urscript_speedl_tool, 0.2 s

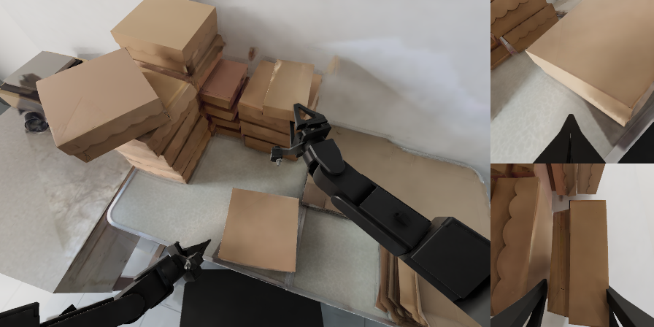R 126 411 379, -33 -5 94, -2 -100 -5, 52. L -108 635 115, 63 43 65, 52 38 -76, 0. Base. Camera 692, 0 86 50, 100 0 0

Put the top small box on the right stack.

speedl(in_tool([-0.016, -0.003, -0.014, -0.04, 0.00, 0.02]), a=5) # right
rq_move(129) # right
speedl(in_tool([0.000, 0.000, 0.000, 0.00, 0.00, 0.00]), a=5) # left
rq_move(255) # left
set_base([0.000, 0.000, 0.00])
